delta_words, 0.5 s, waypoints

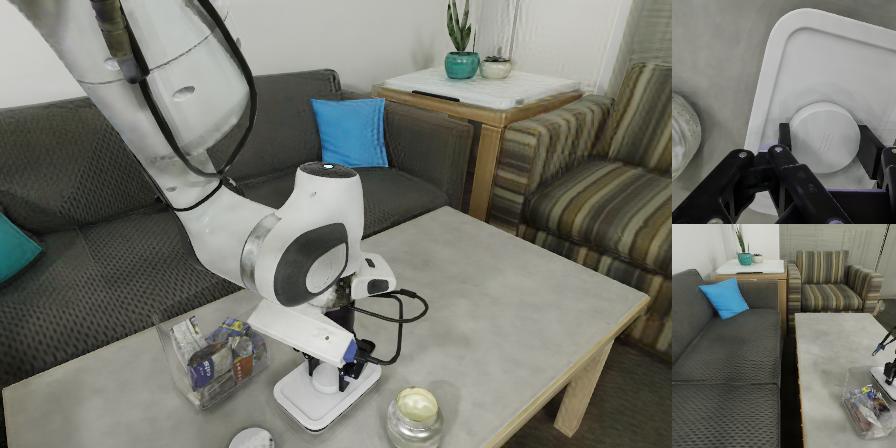R -15 528 475, -2 100 0, -85 -1 52, 51. Camera 577, 0 48 88, 100 1 0

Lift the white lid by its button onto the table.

R right 5 down 11 away 7 tipright 1 close 39
